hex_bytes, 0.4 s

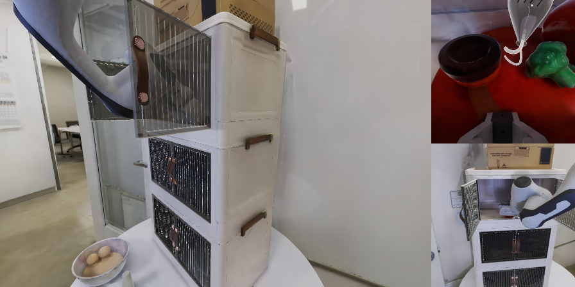R -71 67 601, 51 78 36, 57 2 -82, 0. Camera 629, 0 20 98, 100 -1 0

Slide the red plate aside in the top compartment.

7F372A83A7D37D8818FFF
